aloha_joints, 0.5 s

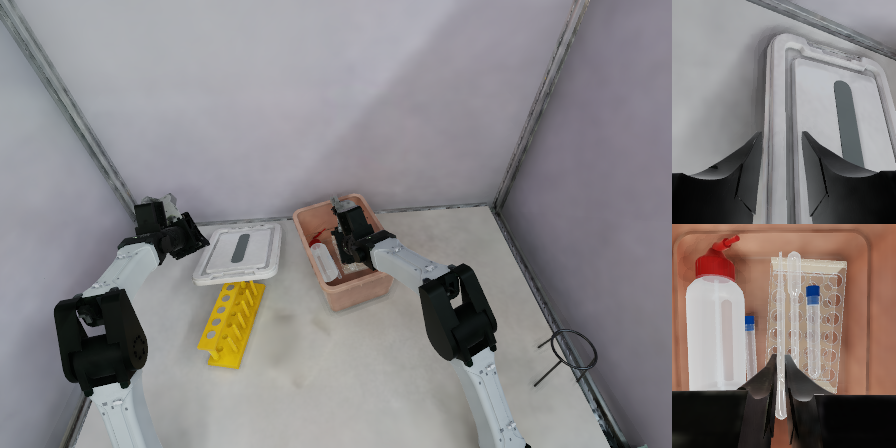R joints 25 134 108 -17 6 6, 550 -59 62, 70 22 -68, 29 -96 -1, 6. L joints 8 126 103 -18 12 -16, 583 346 107, 76 -9 -64, 18 -92 35, 35. Camera -76 -19 853, 68 -2 -73, -6 -100 -3
[0.139, 2.198, 1.794, -0.307, 0.202, -0.287, 0.41, 0.443, 2.336, 1.882, -0.305, 0.109, 0.102, 0.07]

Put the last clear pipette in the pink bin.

[0.139, 2.198, 1.794, -0.307, 0.202, -0.287, 0.40, 0.444, 2.335, 1.894, -0.313, 0.105, 0.090, 0.00]
